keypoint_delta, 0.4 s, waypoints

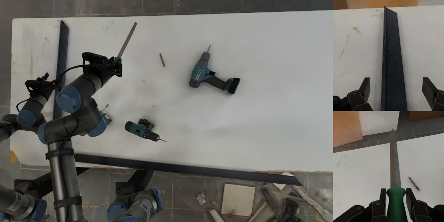R -279 874 211, 24 77 59, 96 -9 -28, 29. L -703 1127 202, 7 61 79, 100 0 -9, 73. Camera 1199, -8 100 0, 100 8 0

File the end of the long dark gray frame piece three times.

R580488469559497480498504487 L507386441534505472532505508
